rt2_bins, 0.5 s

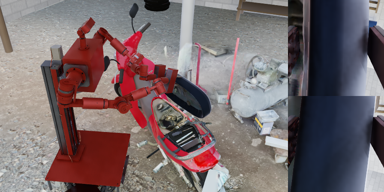R 610 154 912, 48 77 -42, 20 37 91, 48. L 544 248 895, 58 75 -32, 9 33 94, 46. Camera 548 -1556 1937, -9 82 -56, 99 11 0

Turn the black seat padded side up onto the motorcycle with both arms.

0 129 129 120 128 126 130 231 129 129 120 129 127 130 243
